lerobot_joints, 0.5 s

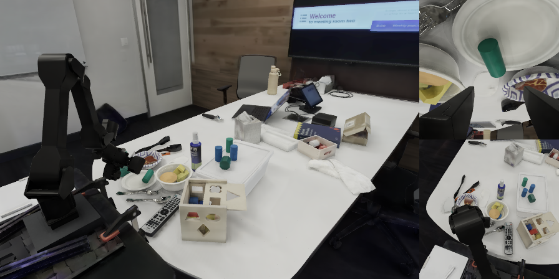R joints 42 121 34 33 19 -158, 309 204 101, 63 14 -77, -23 97 -2, 44. Camera -63 -586 617, 64 63 -44, 70 -72 -1
{"j1.pos": 42.0, "j2.pos": 120.6, "j3.pos": 34.1, "j4.pos": 32.7, "j5.pos": 18.7, "j6.pos": -157.9, "grip.pos": 51}

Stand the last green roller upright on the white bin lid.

{"j1.pos": 40.4, "j2.pos": 131.9, "j3.pos": 35.3, "j4.pos": 44.6, "j5.pos": 18.2, "j6.pos": -173.9, "grip.pos": 50}
